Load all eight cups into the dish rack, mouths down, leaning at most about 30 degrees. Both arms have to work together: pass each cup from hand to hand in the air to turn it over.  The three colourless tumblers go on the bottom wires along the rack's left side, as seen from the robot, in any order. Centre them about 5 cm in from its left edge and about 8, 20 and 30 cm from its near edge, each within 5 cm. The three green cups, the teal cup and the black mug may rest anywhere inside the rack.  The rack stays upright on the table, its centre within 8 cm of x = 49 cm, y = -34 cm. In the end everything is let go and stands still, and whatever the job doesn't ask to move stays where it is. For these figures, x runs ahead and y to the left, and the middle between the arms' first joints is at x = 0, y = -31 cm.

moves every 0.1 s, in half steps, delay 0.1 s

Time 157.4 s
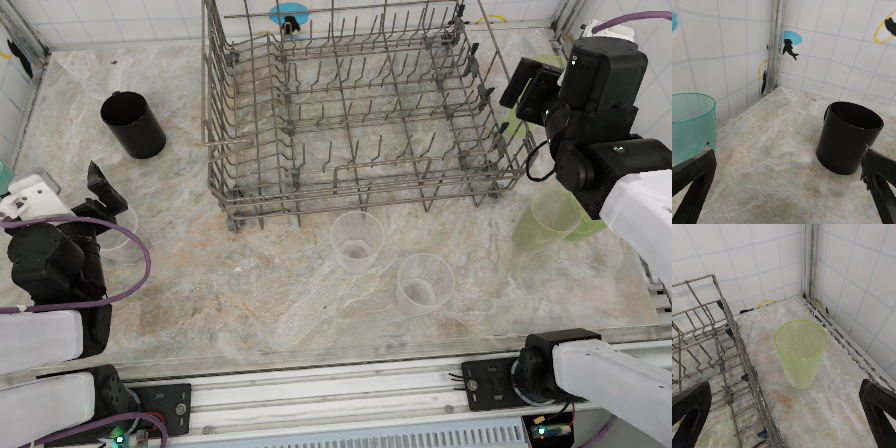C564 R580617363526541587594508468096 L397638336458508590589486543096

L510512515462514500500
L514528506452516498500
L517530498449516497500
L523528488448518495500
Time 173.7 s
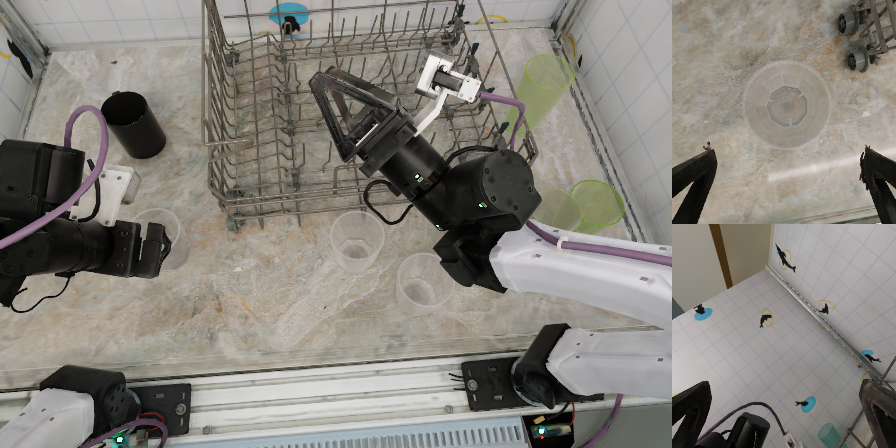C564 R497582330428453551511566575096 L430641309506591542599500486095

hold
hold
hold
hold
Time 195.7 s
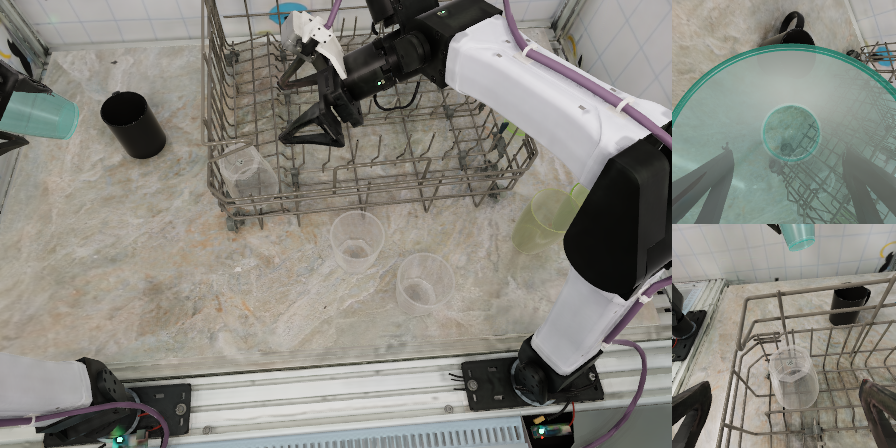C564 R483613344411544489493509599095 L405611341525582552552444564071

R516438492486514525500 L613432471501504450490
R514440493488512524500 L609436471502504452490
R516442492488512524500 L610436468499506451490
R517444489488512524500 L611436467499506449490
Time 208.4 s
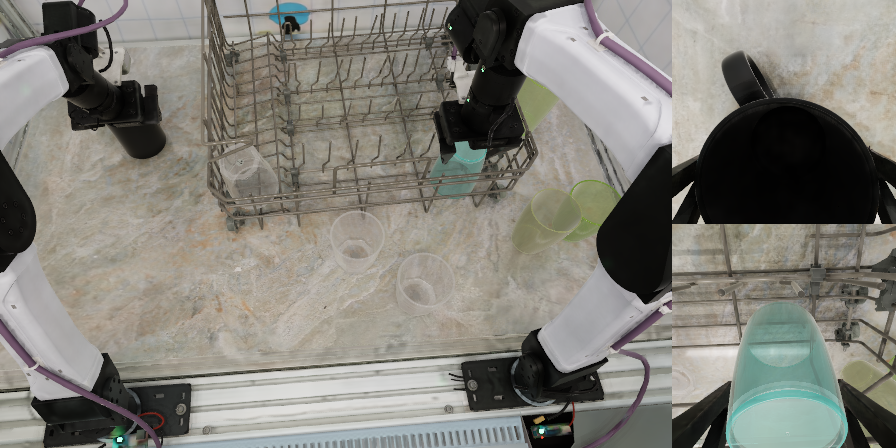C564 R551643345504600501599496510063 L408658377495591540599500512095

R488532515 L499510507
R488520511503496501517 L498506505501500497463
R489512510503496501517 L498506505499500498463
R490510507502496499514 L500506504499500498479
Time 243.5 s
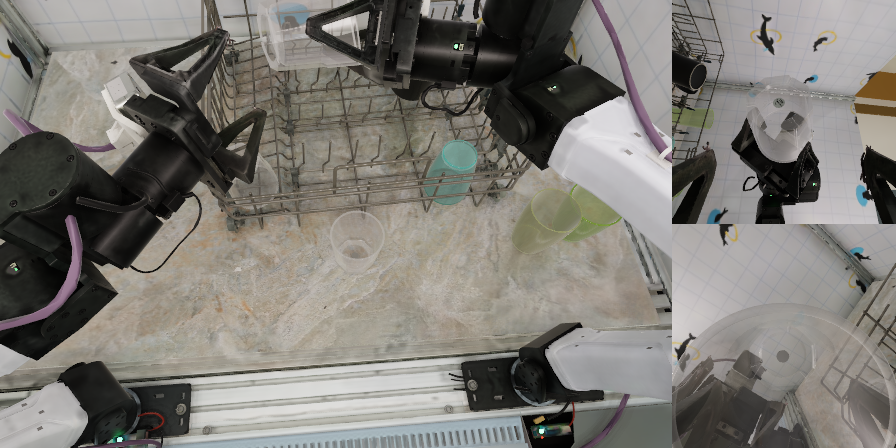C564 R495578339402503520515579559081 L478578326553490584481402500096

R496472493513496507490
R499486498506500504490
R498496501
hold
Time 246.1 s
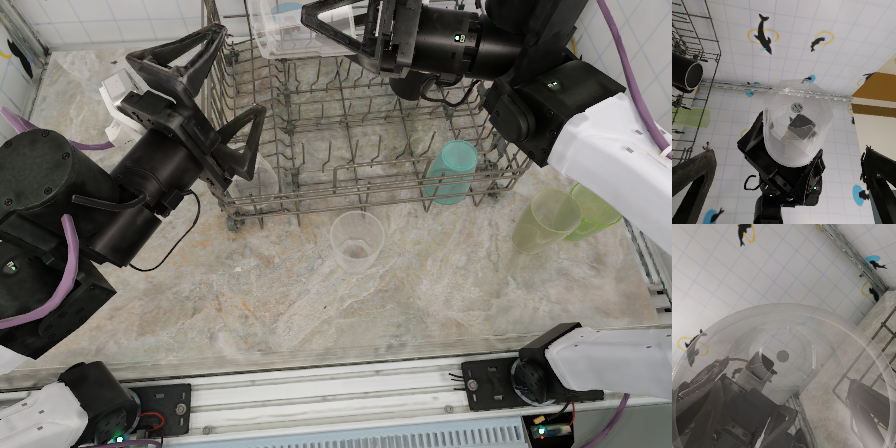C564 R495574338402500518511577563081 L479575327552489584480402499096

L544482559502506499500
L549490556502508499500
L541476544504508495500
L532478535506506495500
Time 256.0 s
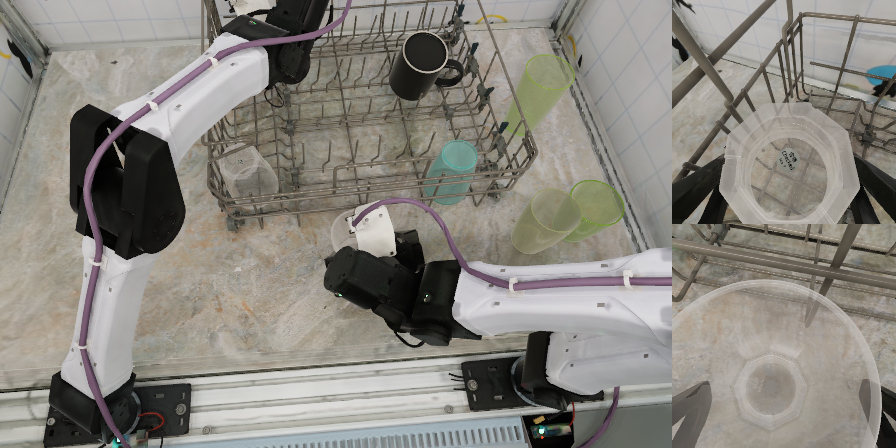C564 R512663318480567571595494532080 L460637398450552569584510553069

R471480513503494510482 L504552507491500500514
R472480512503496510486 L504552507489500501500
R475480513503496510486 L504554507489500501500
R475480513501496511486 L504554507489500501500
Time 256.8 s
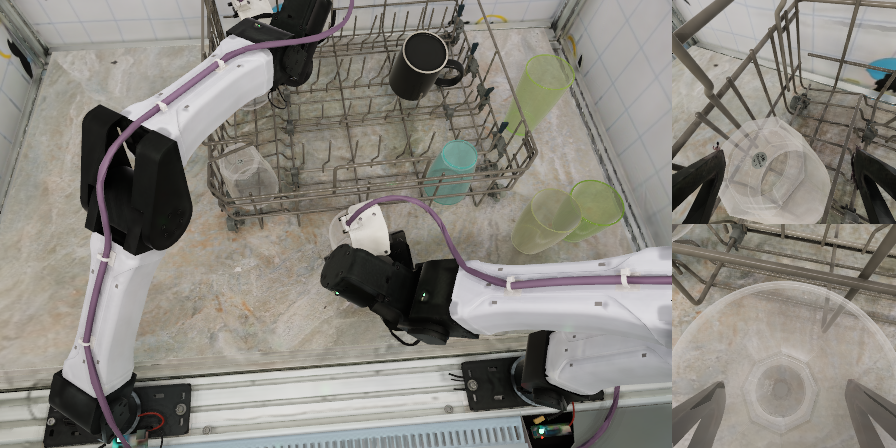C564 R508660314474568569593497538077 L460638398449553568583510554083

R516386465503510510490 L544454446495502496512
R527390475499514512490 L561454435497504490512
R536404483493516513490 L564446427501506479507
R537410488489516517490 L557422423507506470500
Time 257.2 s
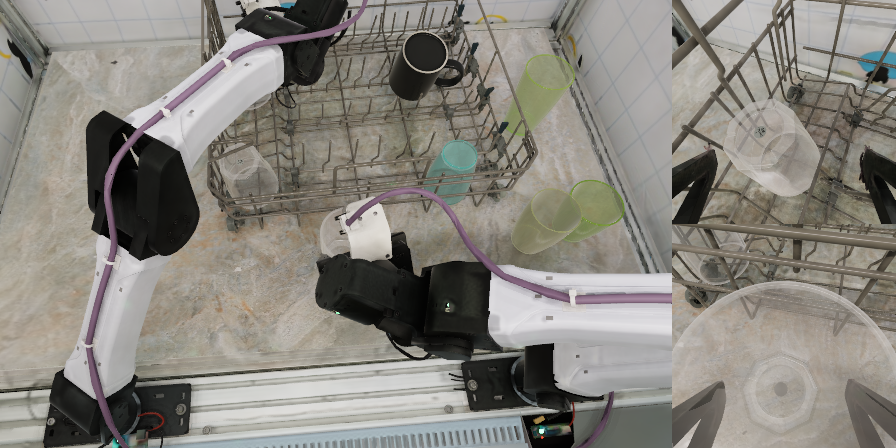C564 R506643309469566569593506536077 L468636391452557567585509553095

R530410493485516523490 L545400421512504458500
R525412496482516530490 L536396416514504452500
R523414502478516536490 L534406413512504449500
R521416505475514540490 L537422414509506448500
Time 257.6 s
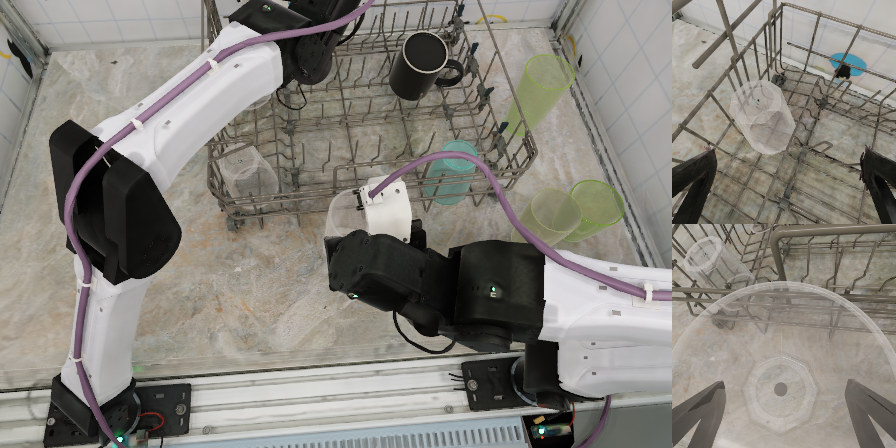C564 R507631309465566567593519530077 L474624382464560571585490551095

R518418509473512543490 L537428414510508445500
R514416509472512546490 L537430414511508443500
R509418509471510549490 L532426414515508441500
R505418509472508550490 L533420416518508439500
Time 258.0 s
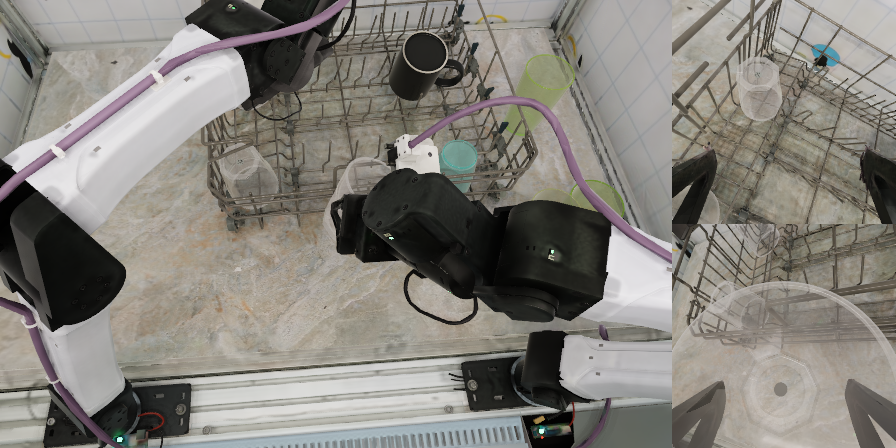C564 R509618314456565562588543517077 L477614368483565574580465549095

R504420512471508553490 L529422416518510439500
R500418513472508555490 L527424417520510438500
R499418516473506557490 L525428417519512436500
R496416518476506558490 L525428417520512438500
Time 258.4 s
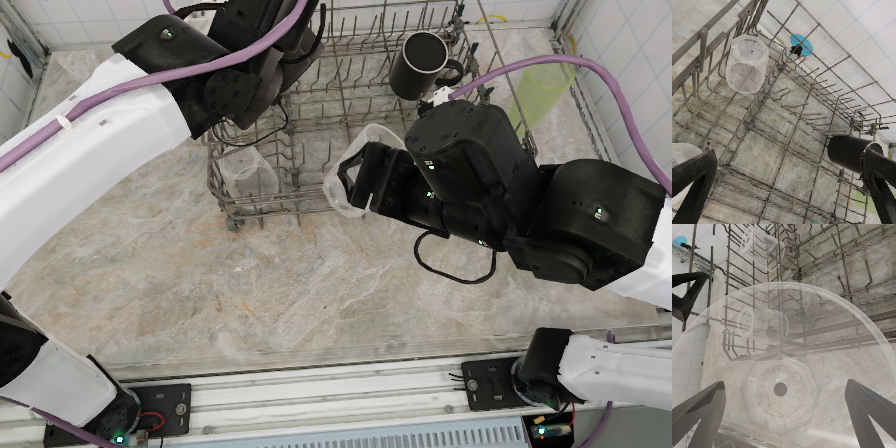C564 R511611319449563558579561504077 L478606356500562578570444544095

R492416524477506561490 L524428420520514438500
R485412528478504563490 L522430421520514438500
R480410535481504564490 L522434424520514438500
R475410540483502563490 L522434426520514438500
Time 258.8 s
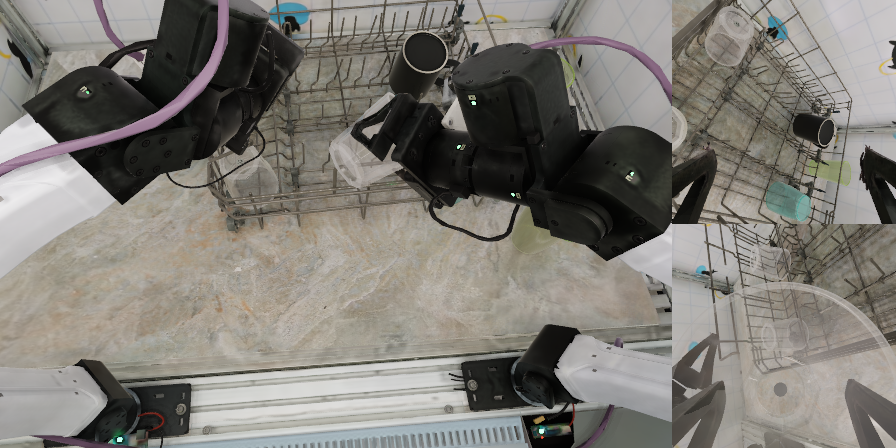C564 R513604327440557555561578486077 L479597342521552583551422536095

R473414539485500562490 L524436429519514436500
R473418539485500559490 L524436434520516438500
R474426520493496548490 L522448455516512452500
R472422519494496546490 L525448460516512453500
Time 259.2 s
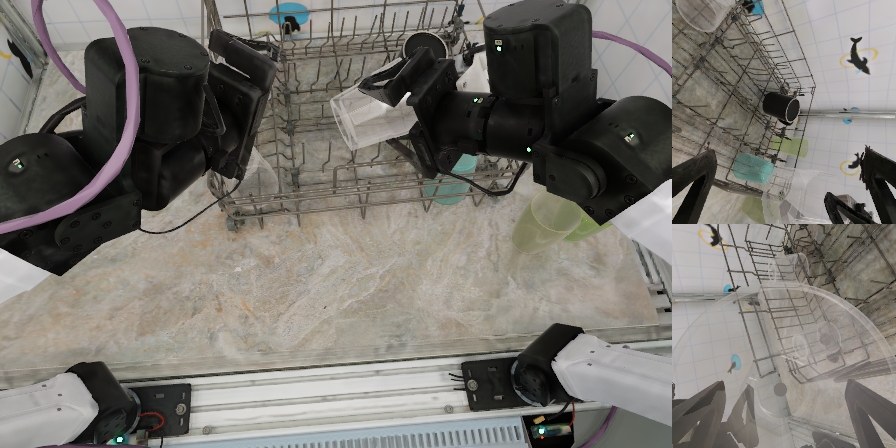C564 R512599335432550554542587473077 L480591332536539585531409529095

R473420523495496547490 L526448459516514452500
R473420525494498546490 L527456457516514452500
R474426520497496542490 L526450462515514454500
R473428509500494536490 L524450472516512460500
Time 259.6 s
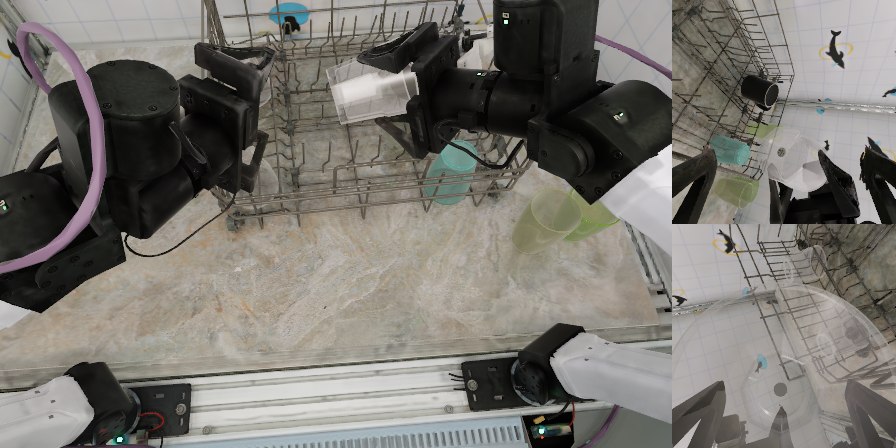C564 R510596339426543552528590466077 L483589328544529585515404525095

R479430504503494532490 L522458477513512469500
R479432499505494527490 L521464480513510473500
R479434498504494525490 L524468481511510474500
R477436498504494525490 L524468481511510474500
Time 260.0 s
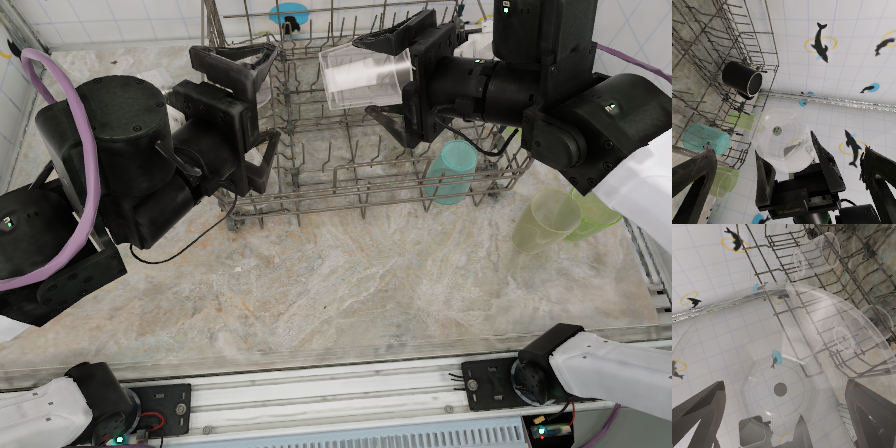C564 R508593341423539551521591463077 L485587327548523585506403523095

R478440496506494524490 L520468483510510477500
R481446494507494519490 L515470486511510481500
R485448492508494516490 L512472485511508486500
R487452493509494513490 L510478484508508489500
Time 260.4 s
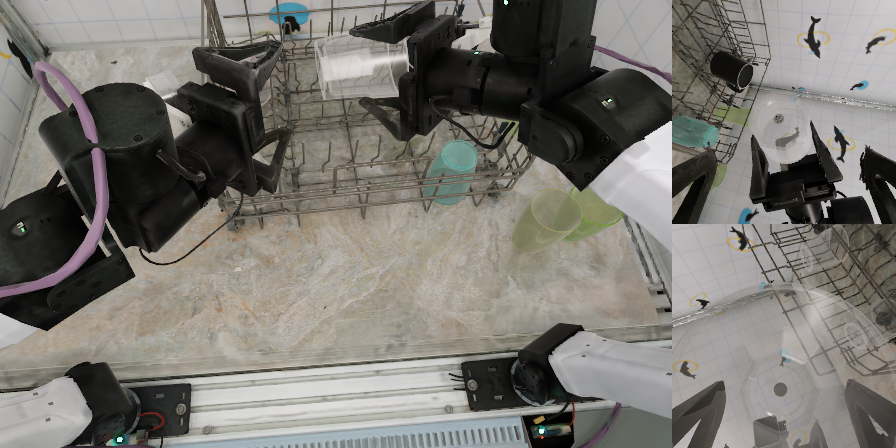C564 R507591342422536551516591461077 L487585327550518584499402521095

R487452493509494513490 L508480485507508492500
R489452492509494513490 L506482486507508492500
R488452490509494513490 L506482486508508494500
R489458492510494511490 L504484487508506494500
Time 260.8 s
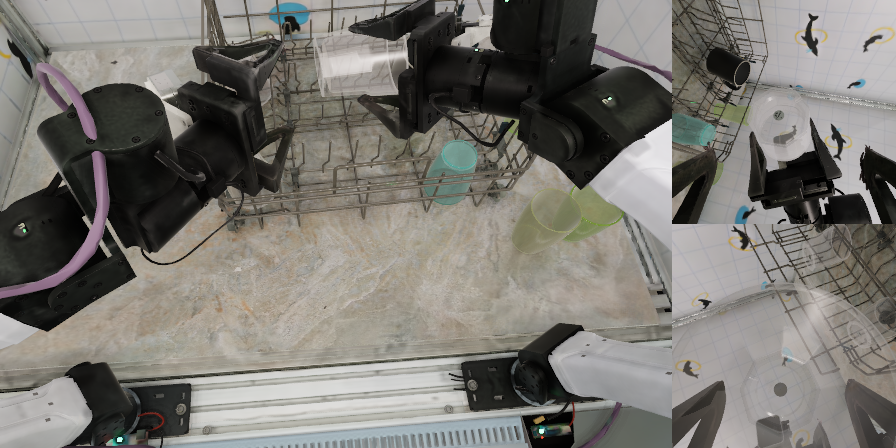C564 R507589342421533551514591462077 L487585327552516584498402520095

R492472493506494508490 L503484489506504495500
R495484491505496504490 L502490495
R498492492 L502496499
R500496496
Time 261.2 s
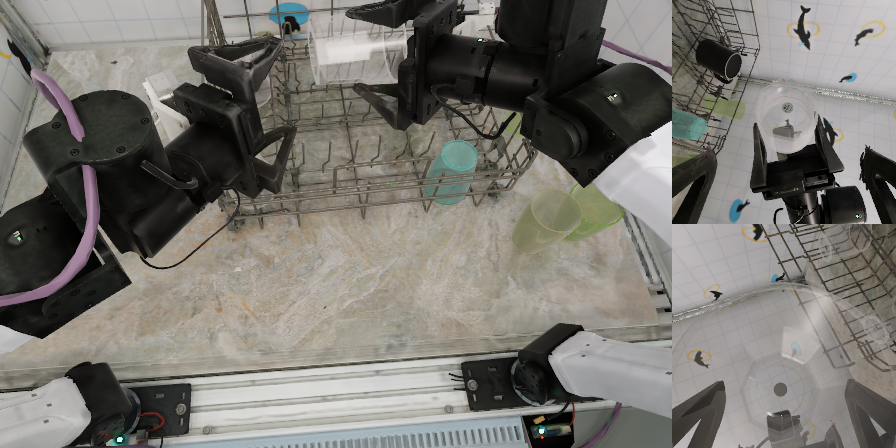C564 R505585341419529550512593465077 L488582325554512583495402518095

R503498496 L500504500
R503498496 L500504500
L500504500
hold
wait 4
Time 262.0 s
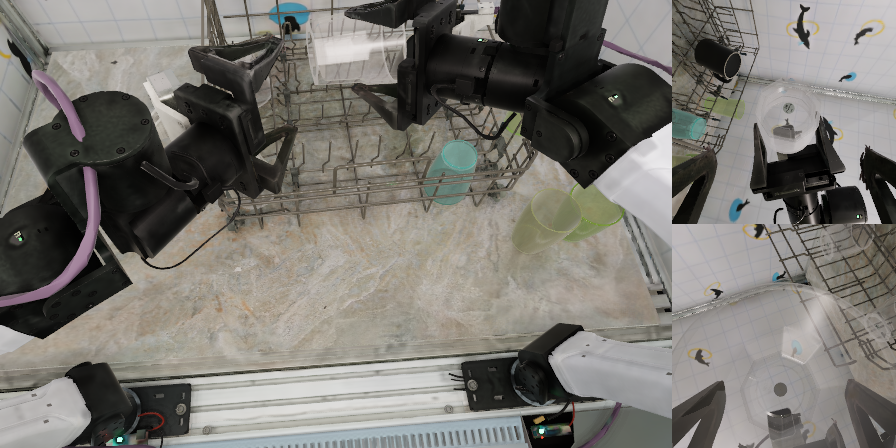C564 R505585341418529550511593465077 L488582325554512583495402518095

hold
R501506502
R501506502
R501506502
R501506502
R501506502
R501506502 L519504524501504502500
R501506502 L537504546503508501500
R501506502 L551502564503512501500
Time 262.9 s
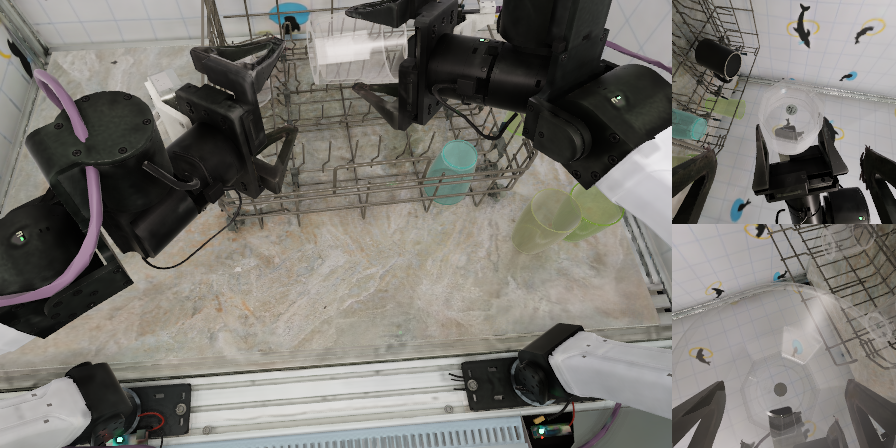C564 R505584341418528550511593465077 L490585327555514582497402518095

R501504502 L556488570504512495500
R501504502 L556464566511512490500
R499504498 L548452550511512487500
R493504490498494501490 L548458536511512490500
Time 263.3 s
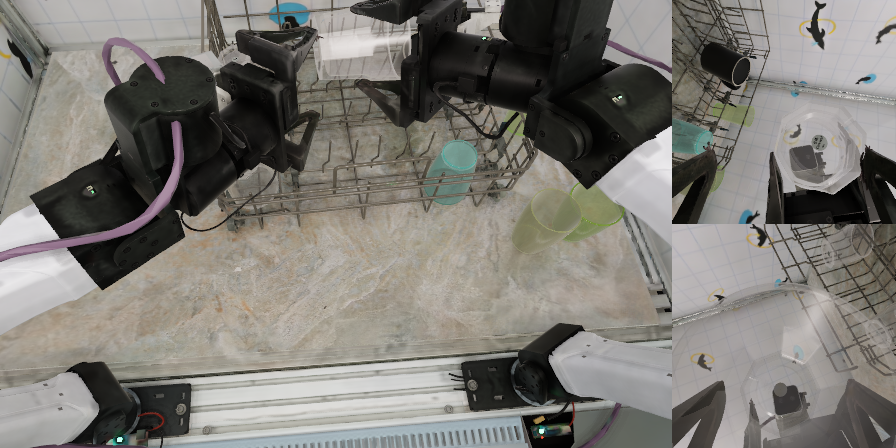C564 R507585342420529553510593465077 L495588337555517582500402520095

R489504488498492501490 L540468522507512492500
R495504496 L525472519507506492500
L516472514507504492460
R502504504 L511472512505504493460
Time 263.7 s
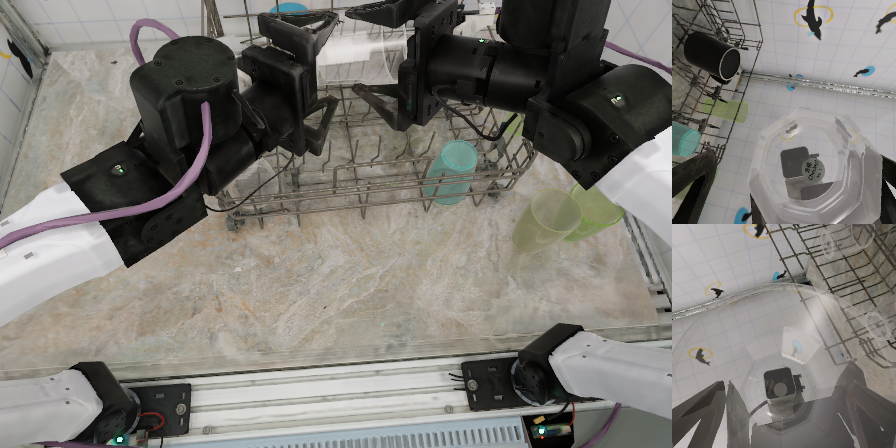C564 R505585340418529550511593465077 L500587340558514580498402518086

R503498505 L510482511503504496469
R503494505 L509488509501504497478
R503494505 L511488508501504497478
R503494505 L511488508501504497478
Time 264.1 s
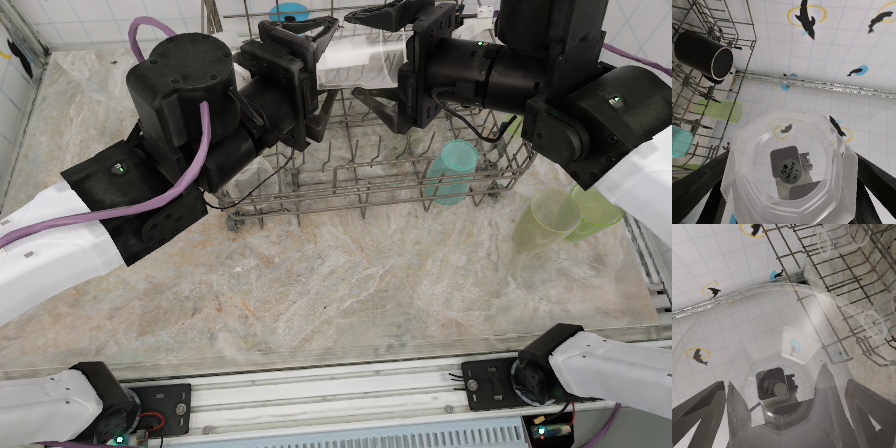C564 R505586340418530549512592464077 L500586341559512580497401517070

R502496504503502501520 L510488506
R499496503503502501520 L506488504
R497500499502500499515 L501490502
R499506498 L497484499
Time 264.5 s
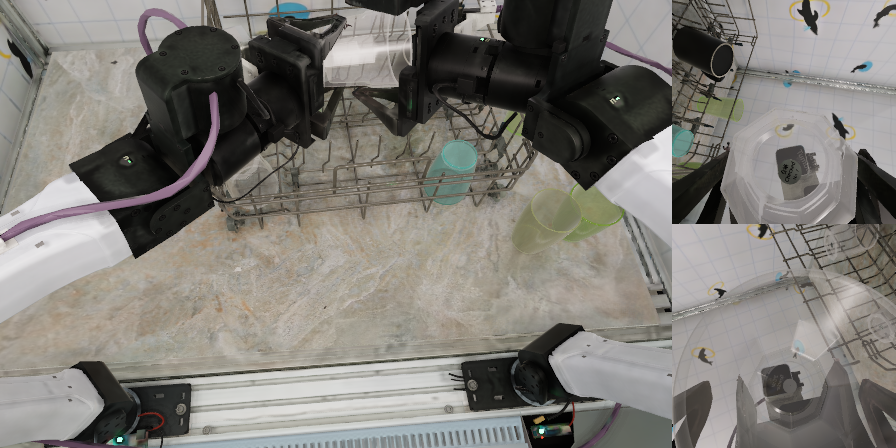C564 R505584341418527550510594466095 L502586342561513578499402518070

R502508499 L495482498
R503510501 L495484498
R516504492 L486488494
R529500483 L479488490
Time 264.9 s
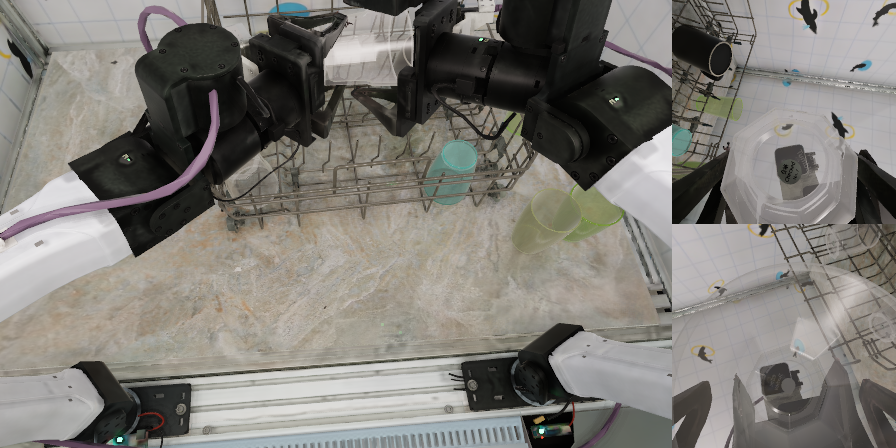C564 R505584341418527550510594467095 L502586342561513578498402517070

R552494469 L464490487
R568494461494500496500 L452490482
R576514461488502490500 L446506487499496507490
R573534463481502485500 L450526494495494516490
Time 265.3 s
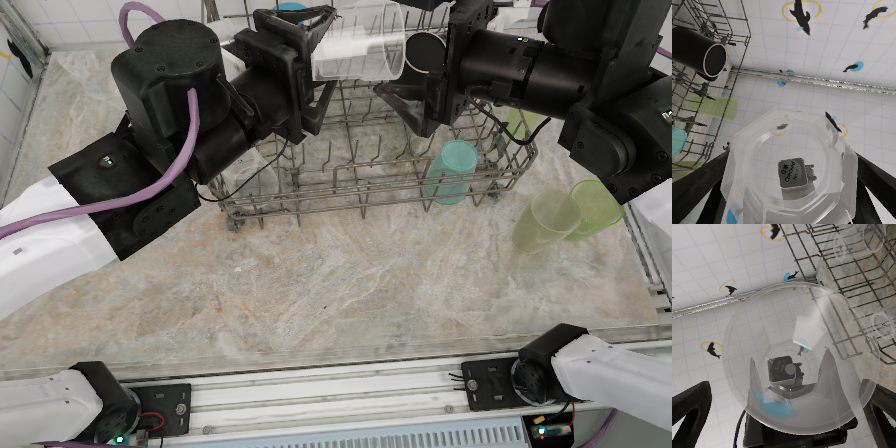C564 R514577336419523554508595471095 L497581340560509579495401515070

R571558468476504479500 L461548507489494531490
R571570472471506474500 L466562513486494543490
R573576476469510471500 L468558521485492550490
R575578475468510469500 L471552526487490554490
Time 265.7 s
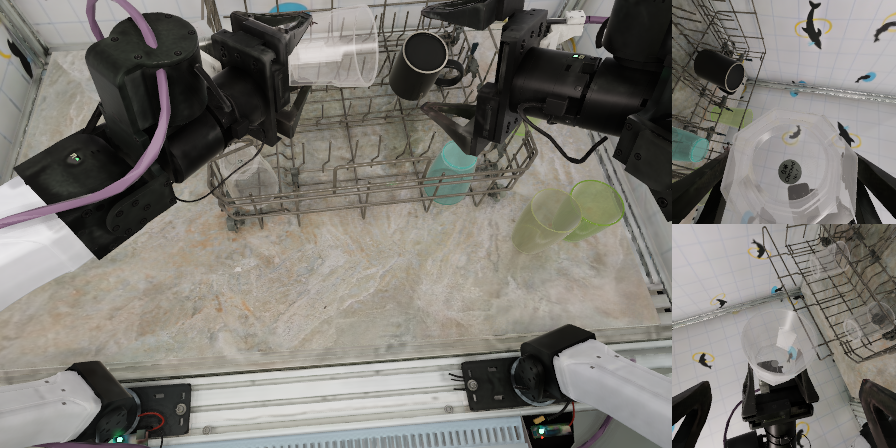C564 R526584333425536556516591463095 L492586342555522580508403521070

R553558477475506477500 L478548523491492543490
R553558477474506475500 L473560527488490547490
R558562477473508473500 L467564533487486549490
R553552482476510476500 L470550533489486544490
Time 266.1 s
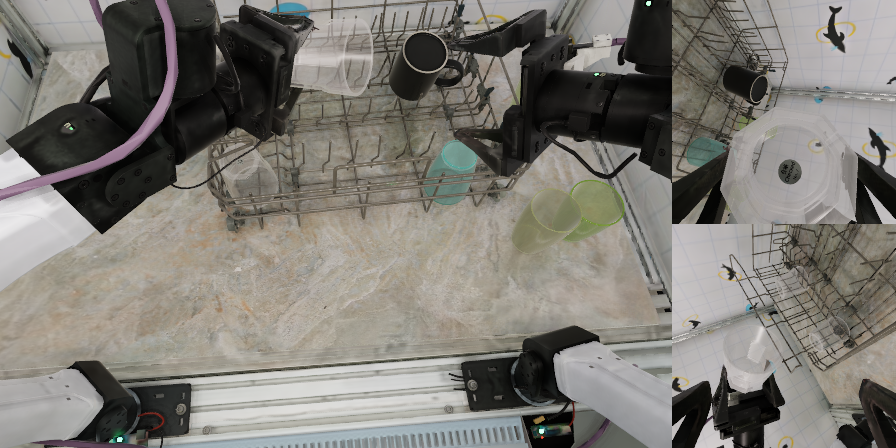C564 R535591331433549556524585454095 L491590345549535579524407526070

R559562483473512473500 L467550533490486546490
R566570484471514470500 L464554534487486549490
R564564489472514472500 L465548532490488546490
R569570489469514471500 L464554534489486548490
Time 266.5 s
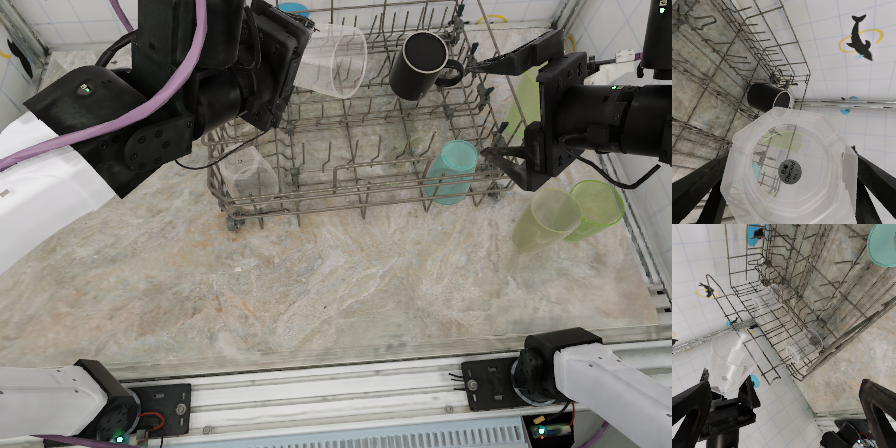C564 R542597330441559555530579447095 L490593349541545579537412531070

R571574490466514468500 L460558532486486552490
R569570489469514471500 L462552531489488548490
R572570488466514468500 L460554532487488549490
R578572485466514468500 L456558532486486552490
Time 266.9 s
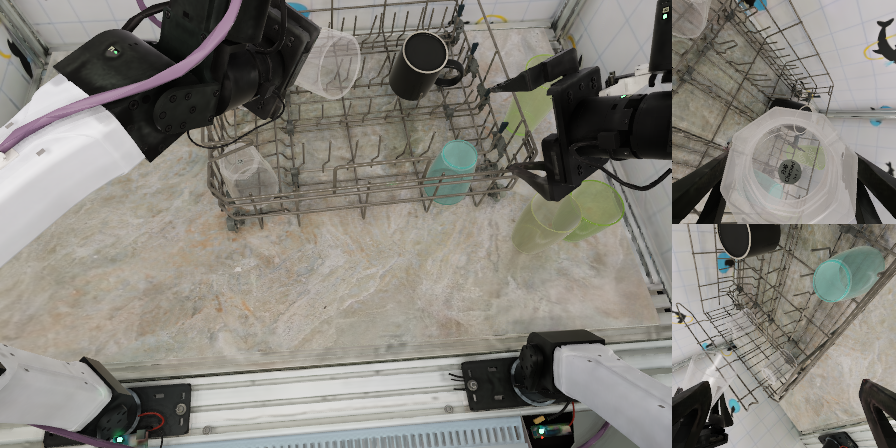C564 R552605330455572553537569438095 L488598354529556578551423537070

R573568485465514471500 L457550531487488549490
R577568483464514469500 L454556528486488552490
R579570479461512468500 L449558528485486555490
R575564479463512472500 L452554525486488552490
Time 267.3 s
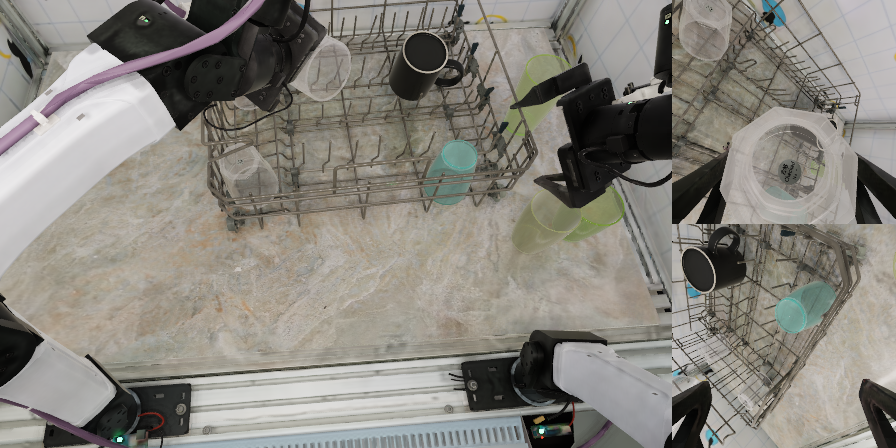C564 R562612330467581548541558430095 L486602359518563576561432542070

R578564478462512470500 L449558524485488555490
R582564476460512471500 L445560524485486557490
R575560475462512474500 L446554521484488553490
R579564475459512474500 L443556520484488556490
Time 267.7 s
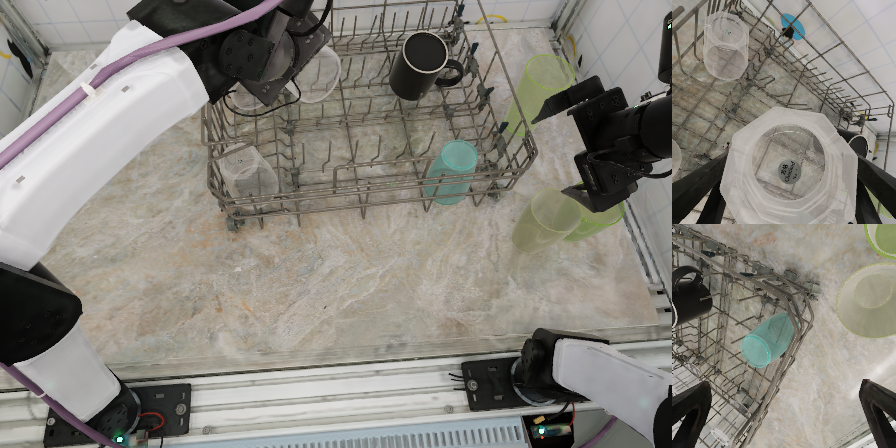C564 R573619331481589541544545422095 L484607364504568574570445547070

R580566472459512472500 L438558519482488561490
R570560471460510475500 L442552514484488556490
R572564470459510476500 L437556512484488560490
R571564468459510476500 L433556510482488561490
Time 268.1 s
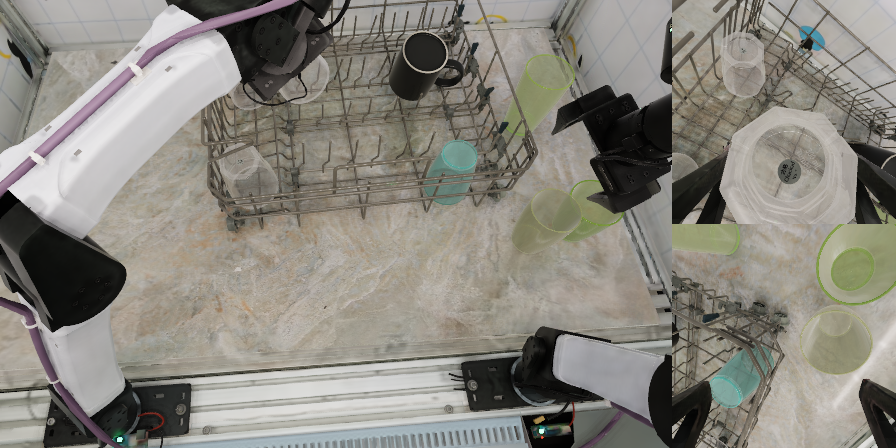C564 R584625331496595531545530416095 L481612368488571570577462552070

R565562469460512480500 L437548508485490557490
R558560468463510481500 L437544505485490555490
R550554470467510483500 L437540501484490551490
R547550474469508487500 L439534500484492548490
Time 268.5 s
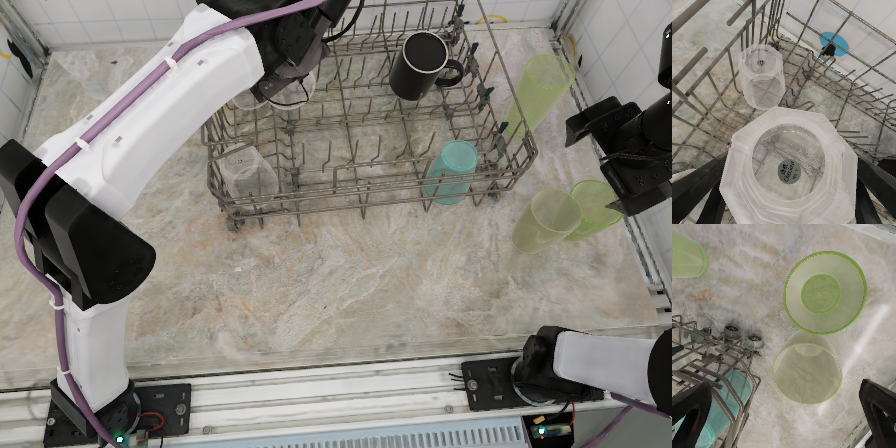C564 R591631331506597522544517412095 L477617371475570566580476555070

R542546476471508488500 L443534498485492546490
R535540475473508491500 L447532493485492541490
R529538474476508492500 L450528494486494539490
R527536473476508492500 L450526494488494538490
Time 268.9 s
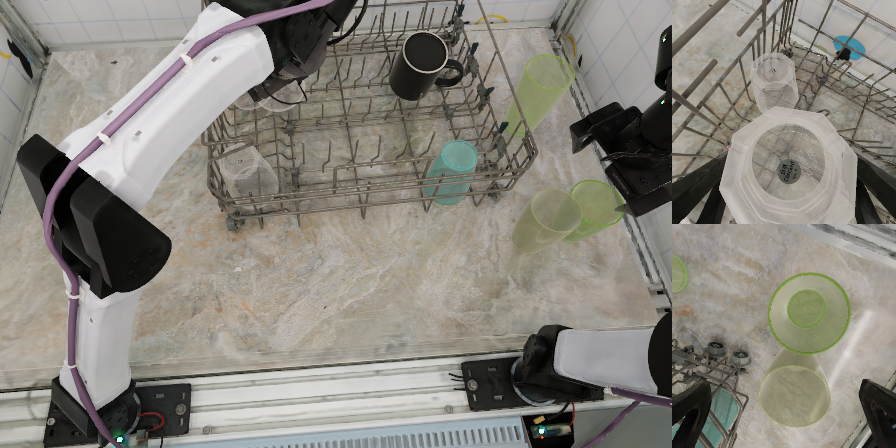C564 R595633331511598517544511411095 L475619372469570564581484557070

R527538473474508493500 L448528495488494538490
R527540473474508493500 L448530495488494538490
R528540472475508495500 L449532497486494539490
R523536470476506497500 L454530494487494536490
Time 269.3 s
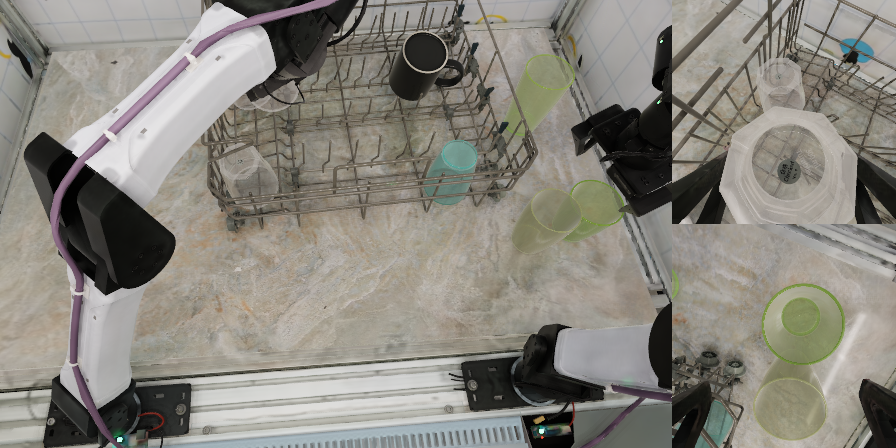C564 R598635331514598515543508410095 L473620373465569563581488558070

R518532470477506498500 L458526492488494533490
R512530471477506498500 L461520489489496531490
R511528469479506499500 L461516491490496528490
R511526469479506499500 L463516490490496528490
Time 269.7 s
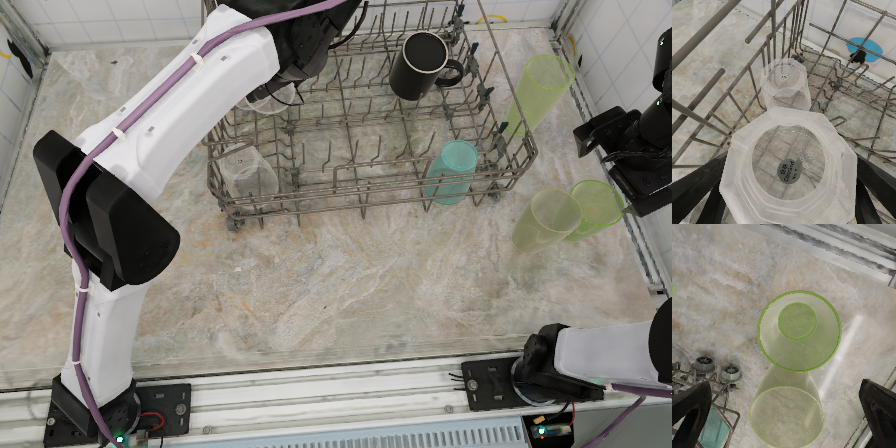C564 R599636331515598514543506410095 L472621373463568563581491558070

R510526470479506499500 L463516490490496528490
R506524472482506500500 L466514491490496525490
R502516479485504501500 L474510493494496519490
R501508479489504501500 L484504495497498511490
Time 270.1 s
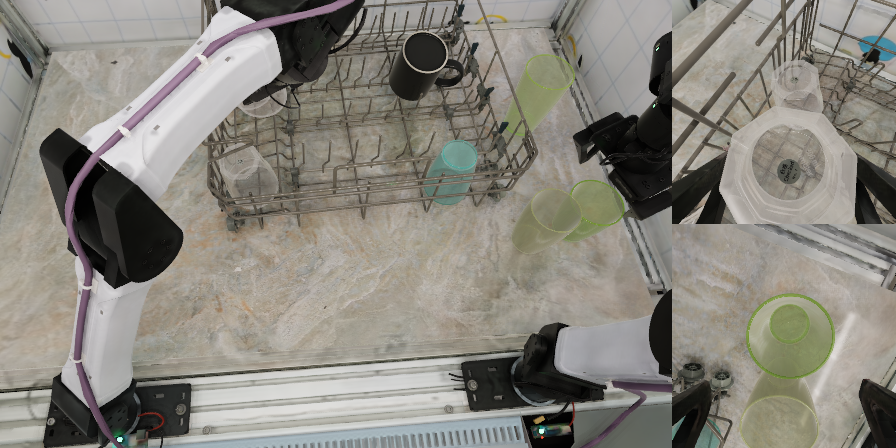C564 R600639330516598508542501409095 L469623373456567560580500559070

R500502487494502501500 L492500497498498505490
R497500490
R497498495
hold
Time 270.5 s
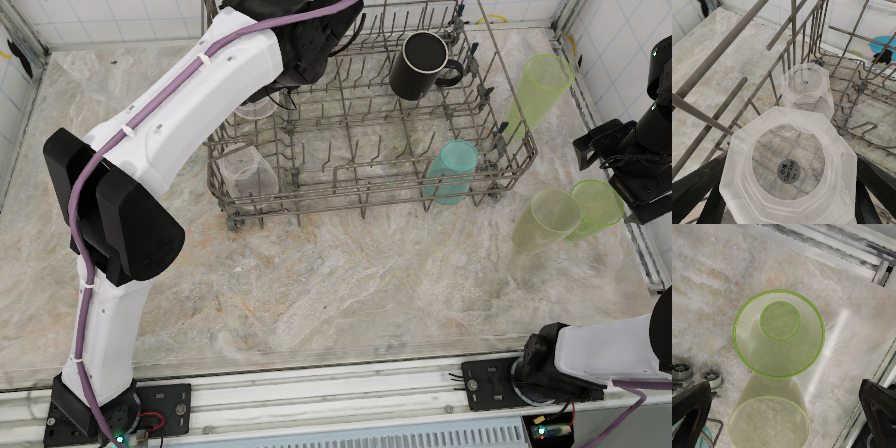C564 R600639328515599505541498409095 L467623372453566559580504560070

hold
hold
hold
hold
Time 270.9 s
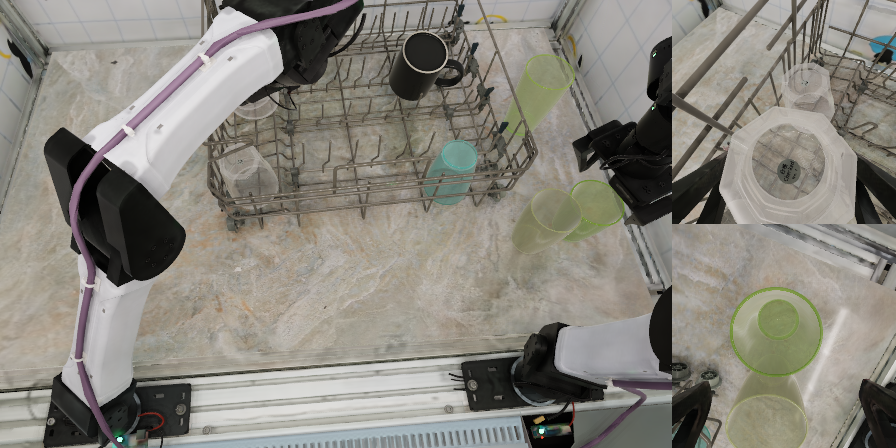C564 R600639328515599505541498409095 L467623372453566559580504560070

hold
R496526505 L487518500498500505490
R493554508 L470534499496498513490
R496574513 L462552500492498515490
R505574527508500498500 L464544505496498509490
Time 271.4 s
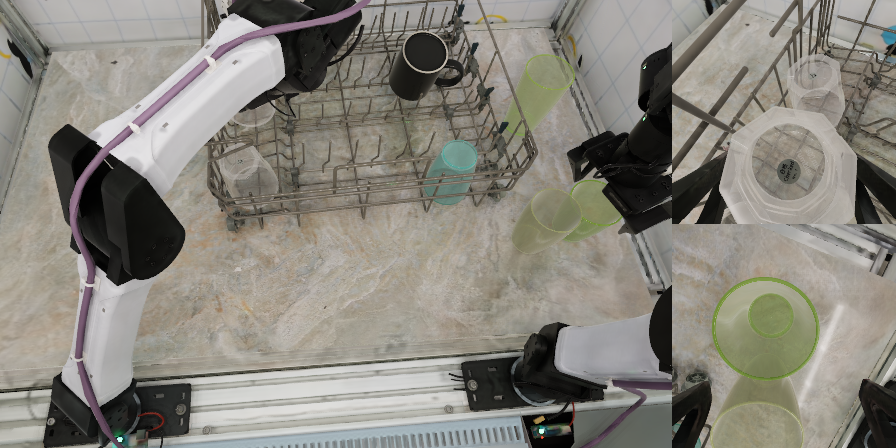C564 R599646325514599500540494408095 L464630371448566554579513560070

R519564542512498496500 L480536510500500500490
R531560547512498496500 L484536508496500497490
R535560538507498496500 L488540506495500494490
R537564519 L491546505494500492490
